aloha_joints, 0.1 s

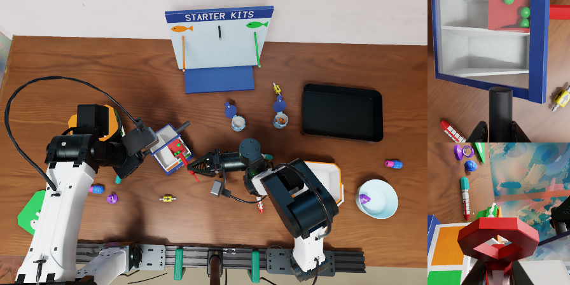R joints 31 124 40 73 -68 -94, 263 78 100, -15 99 -7, 11 9 99, 13. L joints 3 83 69 -68 18 52, 278 215 174, 16 -29 -94, -78 -62 6, 13. Camera 145 6 874, 25 1 -97, 3 -100 0
[0.052, 1.447, 1.201, -1.193, 0.322, 0.906, 0.14, 0.541, 2.168, 0.706, 1.267, -1.195, -1.635, 0.13]

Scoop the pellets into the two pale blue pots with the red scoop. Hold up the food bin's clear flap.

[0.052, 1.447, 1.201, -1.193, 0.322, 0.906, 0.09, 0.519, 2.099, 0.657, 1.300, -1.233, -1.628, 0.00]
